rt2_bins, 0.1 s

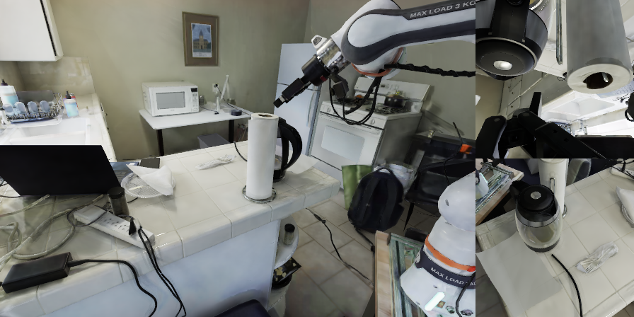R 524 -24 322, 67 5 -74, -5 100 2, 88. Camera 275 674 468, 45 -79 -42, -86 -50 3

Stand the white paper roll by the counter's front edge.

0 127 131 126 128 128 128 0
